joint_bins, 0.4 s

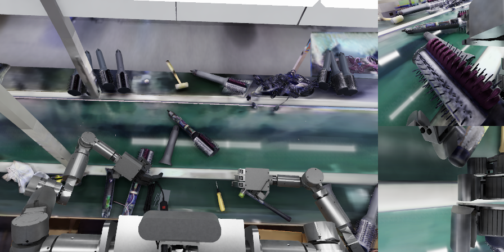R joints -97 56 -107 104 107 -62 74, 319 -296 55, 8 -3 -100, -56 -83 -2, 11, tips -59 -73 131, -64 -105 128, -31 -90 87, -6 -90 64. L joints -124 -68 -67 47 -91 -109 -17, 398 216 58, 60 -8 -80, -20 -98 -5, 128, tips -62 48 146, -94 191 126, -74 219 119, -11 105 33. Camera -14 -9 1227, 48 -1 -87, 3 -100 2

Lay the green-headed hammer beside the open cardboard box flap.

128 131 128 119 129 124 120 10 128 128 128 128 128 128 128 128 128 128 128 128 128 128 128 128 128 128 128 252 128 128 128 128 128 128 128 128 128 128 128 128
